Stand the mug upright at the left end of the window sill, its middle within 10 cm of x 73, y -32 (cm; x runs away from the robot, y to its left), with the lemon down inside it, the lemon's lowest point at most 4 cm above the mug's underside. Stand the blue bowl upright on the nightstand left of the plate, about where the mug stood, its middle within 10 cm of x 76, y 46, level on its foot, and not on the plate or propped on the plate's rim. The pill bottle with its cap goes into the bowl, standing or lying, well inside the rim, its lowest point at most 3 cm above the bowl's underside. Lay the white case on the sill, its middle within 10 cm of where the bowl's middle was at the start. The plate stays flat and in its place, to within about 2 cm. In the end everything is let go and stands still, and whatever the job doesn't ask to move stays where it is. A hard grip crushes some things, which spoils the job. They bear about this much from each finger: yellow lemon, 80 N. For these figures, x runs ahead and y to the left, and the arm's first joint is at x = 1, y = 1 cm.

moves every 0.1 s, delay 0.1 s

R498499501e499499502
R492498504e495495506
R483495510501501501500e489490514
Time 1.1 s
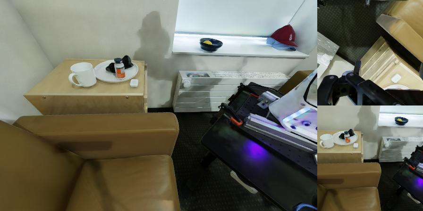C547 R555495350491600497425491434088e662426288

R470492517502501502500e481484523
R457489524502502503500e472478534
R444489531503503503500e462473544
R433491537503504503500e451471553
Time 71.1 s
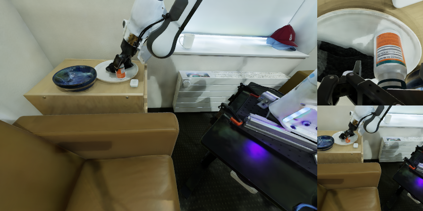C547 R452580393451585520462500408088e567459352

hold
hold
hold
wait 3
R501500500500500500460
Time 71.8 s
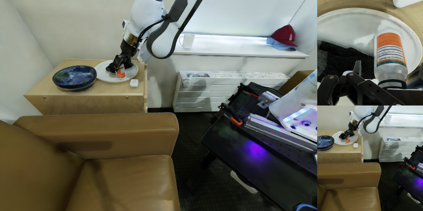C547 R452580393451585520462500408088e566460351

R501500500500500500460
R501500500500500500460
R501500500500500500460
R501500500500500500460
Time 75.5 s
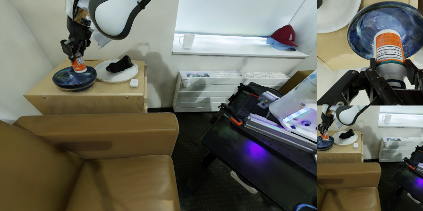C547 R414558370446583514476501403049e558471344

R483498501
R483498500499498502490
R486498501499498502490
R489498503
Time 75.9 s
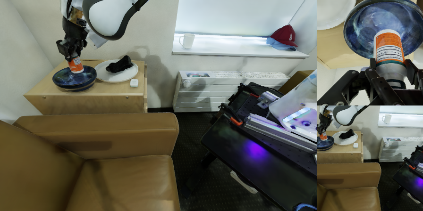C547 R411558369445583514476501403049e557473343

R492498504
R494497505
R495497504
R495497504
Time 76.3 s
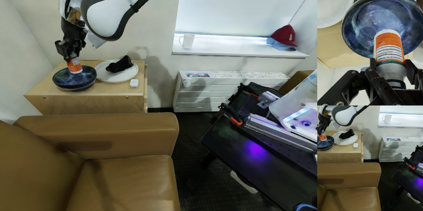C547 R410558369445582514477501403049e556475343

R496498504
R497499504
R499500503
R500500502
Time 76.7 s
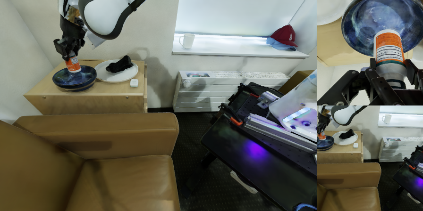C547 R409558370444582513477500403049e556476344

hold
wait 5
R499506500
R498512501
R496525501
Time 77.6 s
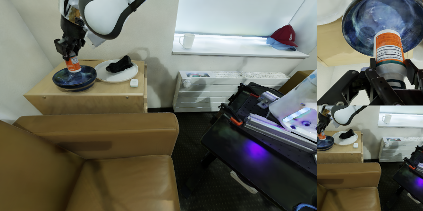C547 R409558370444582513477500403049e556478344

R493533502
R492531501
R491529501
R491523500
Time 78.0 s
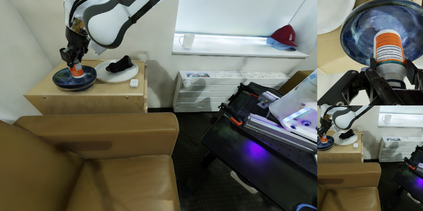C547 R409568371445583512477499403049e555483344

R492519500
R493516500
R493513500
R493509501502500503490
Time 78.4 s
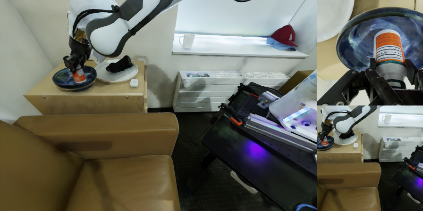C547 R409573371446583512477499403049e554489344

R494507500502500503490
R494507500502500503490
R494507500502500503490
R494508501502500503490
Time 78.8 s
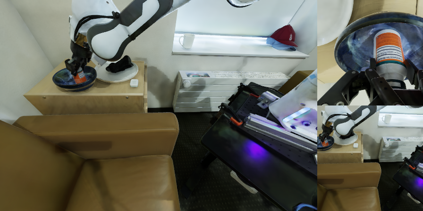C547 R409576371446583512477499403049e554491344

R494506501502500503490
R494503501502500503490
R494501500502500503490
R494499500502499503490
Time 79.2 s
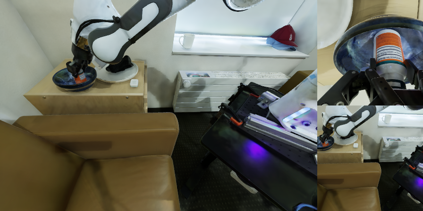C547 R409578371446583512477499403049e553493343

R495499500502499503490
R496499500502500502526
R498500501502500501526
R499500501501500501526
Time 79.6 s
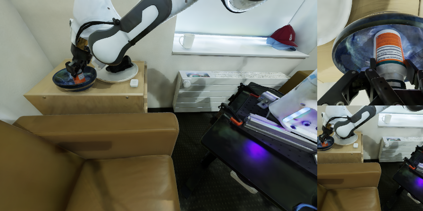C547 R407577371444582513478500402056e553494343

R500501500500501500519
R501502501499501500510
R502502501
R501502500
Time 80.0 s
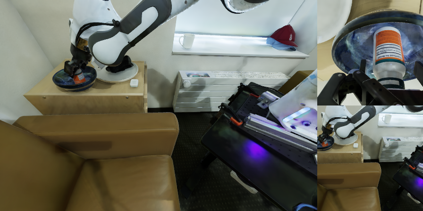C547 R407577371443581513478500402075e553494342

R501501500
hold
hold
hold
hold
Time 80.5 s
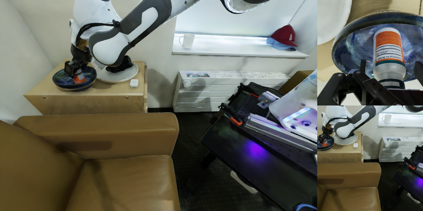C547 R407578371443581513478500403075e553494342

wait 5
R506493499498504498500
R511486498497508497500
R520474496494514494500
R529463494493519491500
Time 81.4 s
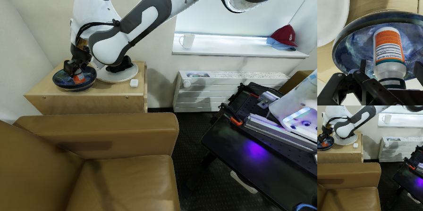C547 R407576371444582514471496404075e553491342

R538460494492522489500
R545461494491524487500
R553474497491525486500
R559487501490525486500
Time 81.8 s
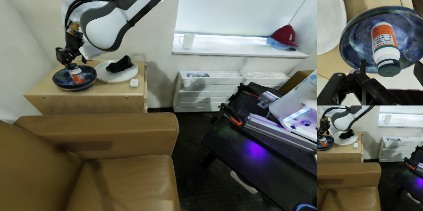C547 R413565370452586517450490414075e555478340

R563502504490525486500
R565512506490525487500
R552511504493518489500
R551511503493518490500
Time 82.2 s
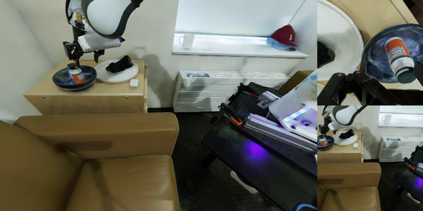C547 R426567372465592518431487429075e557468339

R552511502493519489500
R544506500494515491500
R546506501494516491495
R550507501492519490495
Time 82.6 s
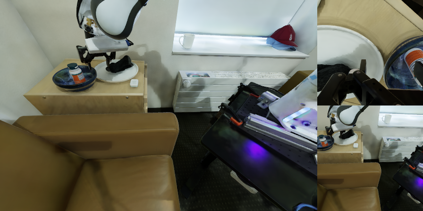C547 R436572374473595516419487442073e559464340

R543505500494515491500
R546506501493516491500
R549508502492518491500
R542505500493515492500
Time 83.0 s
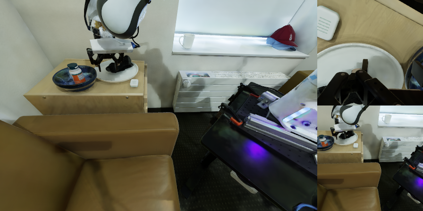C547 R446576376481597514410489458070e561461340

R545506501493516491500
R547506501492517491500
R541504499493514492500
R540503499493514492500
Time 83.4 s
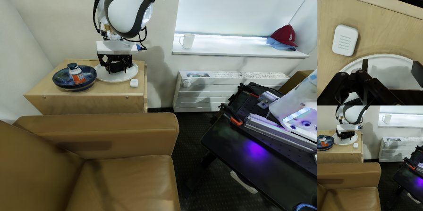C547 R455580378489599509404491474070e562459341

R537502498494513493500
R535501497494512493500
R532500497495510493500
R528498496495508494500
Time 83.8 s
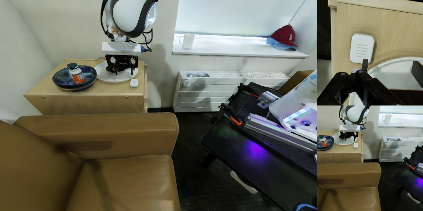C547 R462583379494600505401494487070e563458343

R524497495496507495500
R522496495496506495500
R522496495497505495500
R521496495497505495500
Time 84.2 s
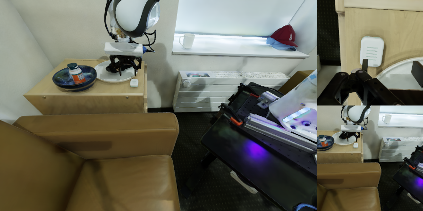C547 R466584380496600503400496493070e564457343

R521496495497505496500
R521496495496504496500
R518494494497503496500
R515493494497502497500
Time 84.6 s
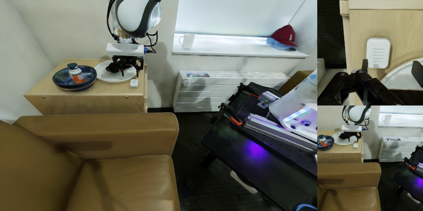C547 R468585381498600502400498497070e564457344

R513492493498501497500
R512492492498500497500
R511492492498500497500
R511492493498500497500
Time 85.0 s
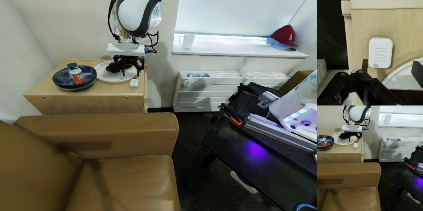C547 R469585380498600501400498498070e565456344

R509493493
R506494494
R503497496
R501500497
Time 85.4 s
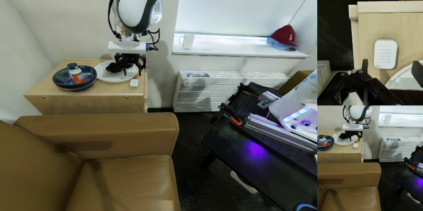C547 R472583379500600500400500499070e566455344

R500502499
R499502500
R498502501
R497501501
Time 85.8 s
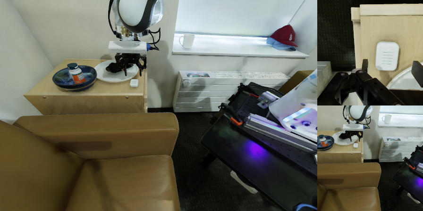C547 R472583378501600500400501498070e566454344

R497501501
R497501501
R497501501
R497501502
R497501502
R498507502
R498514502
R498521502
R498525502
R496526503
R494523503
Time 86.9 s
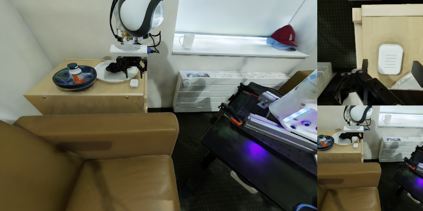C547 R474588378502600499400502499070e565456344

R494519504
R493516504
R493514503
R494514503
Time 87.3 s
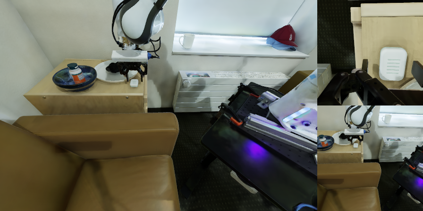C547 R473592378502600499400502499070e564459345

R494514503
R494512503
R494510503
R494507503
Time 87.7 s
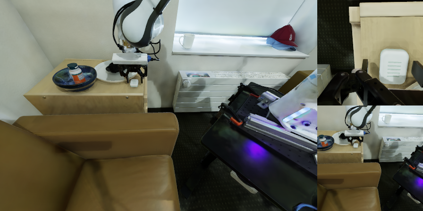C547 R473594378502600499400502499070e563460345

R494505503
R495505503
R495505503
R496505502
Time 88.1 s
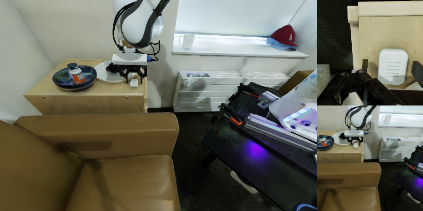C547 R473595379501600499400501499070e563461345

R497504502
R498502502
hold
hold
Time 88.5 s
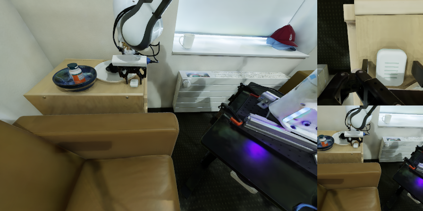C547 R472596379500600499400500499070e562462345

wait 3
R502499500
R502499500
R502499500
R502499500
R502499500500500500460
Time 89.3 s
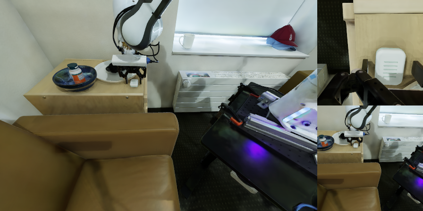C547 R471596379500600500400500498070e562462345

R502499500500500500460
R502499499500500500460
R502499499500500500460
R502499499500500500460
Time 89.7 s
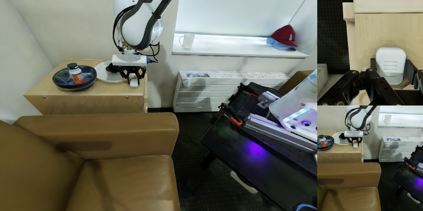C547 R472596379500600500400500498042e562462345

R502499499500500500460
R502499499500500500460
R502499499500500500460
R502499499
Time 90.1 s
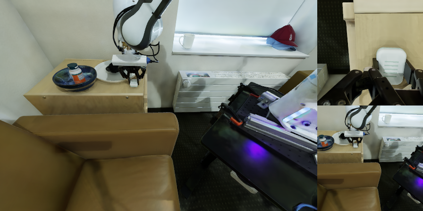C547 R472596379500600500400500498042e562462345

R502499499
hold
hold
R500493500
R499487500
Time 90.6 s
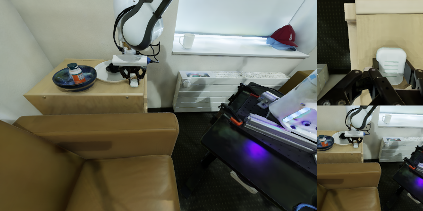C547 R472596379500600499400500498042e563461345

R504473501
R509462502
R520456503
R530454504
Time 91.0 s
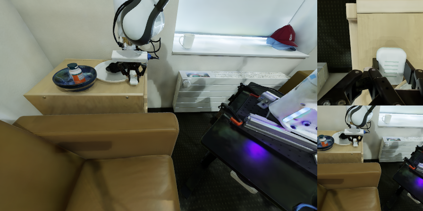C547 R473589380498600500400498498042e565456345

R532463503
R530471501
R521482499
R513490497
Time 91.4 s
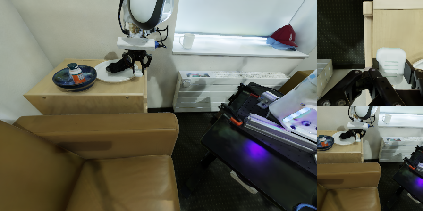C547 R480579381499600500400499498042e571448344

R506495497
R502497498
R500498499
R499497500
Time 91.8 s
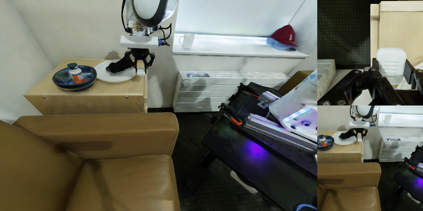C547 R482579381499600500400499498042e572446343

R499497500
R499497500
R499498500
R498499500
R498500500
